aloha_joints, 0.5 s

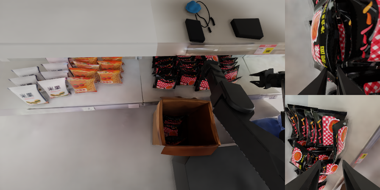R joints -33 1 4 -78 -47 -74 52, 556 -201 185, 51 15 -85, -81 -26 -53, 40. L joints 60 0 -96 22 -3 -3 -7, 701 40 142, 81 -25 -53, -51 17 -84, 18. Camera 245 573 820, 35 -13 -93, -10 -99 10
[1.053, -0.006, -1.676, 0.380, -0.046, -0.046, -0.117, 0.18, -0.572, 0.013, 0.070, -1.368, -0.823, -1.284, 0.900, 0.40]

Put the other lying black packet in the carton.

[1.087, -0.068, -1.669, 0.503, -0.035, -0.064, -0.170, 0.13, -0.572, 0.013, 0.070, -1.368, -0.823, -1.284, 0.900, 0.40]
